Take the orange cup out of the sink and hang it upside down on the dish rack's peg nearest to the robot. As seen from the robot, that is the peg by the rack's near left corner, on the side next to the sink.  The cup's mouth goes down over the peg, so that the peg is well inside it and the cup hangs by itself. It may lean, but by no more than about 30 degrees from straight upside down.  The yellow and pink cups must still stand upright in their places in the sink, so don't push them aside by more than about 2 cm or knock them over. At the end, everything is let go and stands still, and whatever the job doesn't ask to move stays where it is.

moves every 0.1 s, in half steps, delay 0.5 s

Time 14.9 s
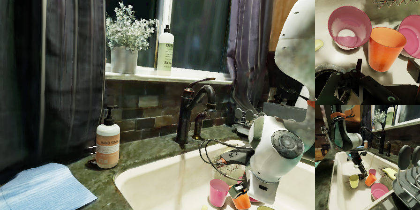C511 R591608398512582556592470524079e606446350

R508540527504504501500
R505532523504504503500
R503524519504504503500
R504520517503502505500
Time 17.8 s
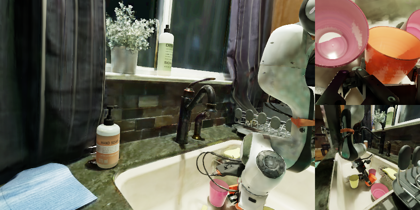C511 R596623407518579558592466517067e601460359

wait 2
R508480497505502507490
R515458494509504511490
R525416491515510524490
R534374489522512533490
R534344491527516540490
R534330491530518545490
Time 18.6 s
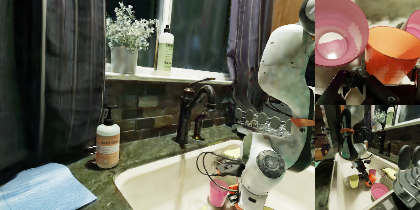C511 R596623407518579559593466517066e601459359

R524364489522512531490
R514406486513506520490
R506444487509502509490
R499468490505502505490
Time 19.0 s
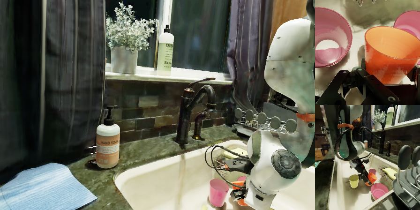C511 R599617407512577563597476511066e605454357

R497480493
R497484495
R498484498
R500486498
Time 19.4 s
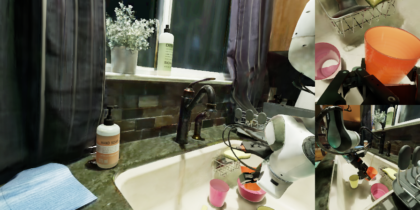C511 R603601407504572570599491503066e614442350

R502490498
R502494498
hold
hold
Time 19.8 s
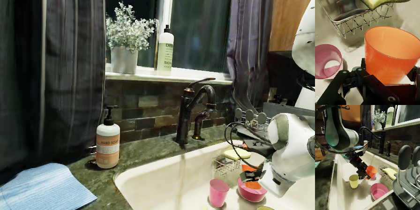C511 R602599406503571571600492503066e615440348

hold
hold
hold
hold
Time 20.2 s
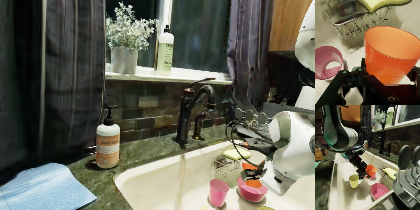C511 R603597406503570571600493503066e616439347

hold
hold
hold
hold
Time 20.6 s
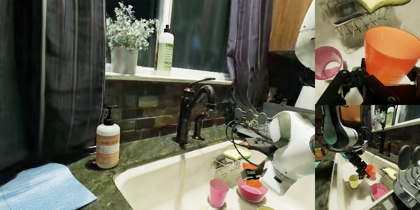C511 R603597406504570571600493502066e616438347

R503470507508504513490
R507436511516510527490
R508410513521514539490
R508390513524516546490
R508384517525516550490
R507384521527516550490
R503392523527516552490
R501400524525518552490
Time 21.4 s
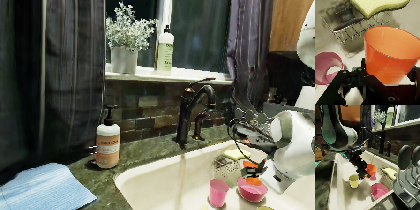C511 R603595407502567574600498499066e618437345

R496408526523516554490
R494412529523516554490
R494418531523516554490
R494422531523516554490
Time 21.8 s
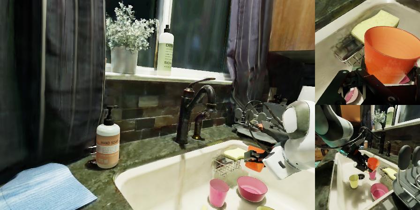C511 R603580411496557582597521491066e624430337

R494426531523514554490
R493428533523514554490
R495430534521514553490
R495432534521514553490
